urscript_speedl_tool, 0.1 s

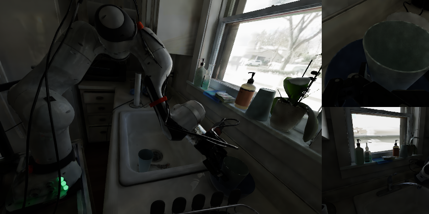R 322 421 357, 69 48 -55, -61 -3 -79, 87. Camera 506, 5 42 91, 99 -11 0

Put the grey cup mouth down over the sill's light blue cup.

speedl(in_tool([0.000, 0.000, 0.018, 0.00, 0.00, 0.00]), a=5)
rq_move(0)
